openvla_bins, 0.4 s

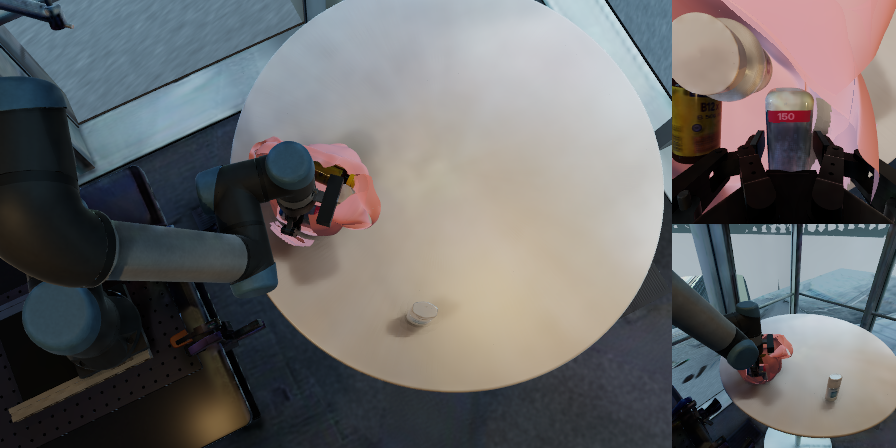R -72 -22 1402, 0 26 97, -28 93 -25, 52. Camera 1395, 0 -25 -97

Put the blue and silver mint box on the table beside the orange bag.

128 126 123 128 128 128 0
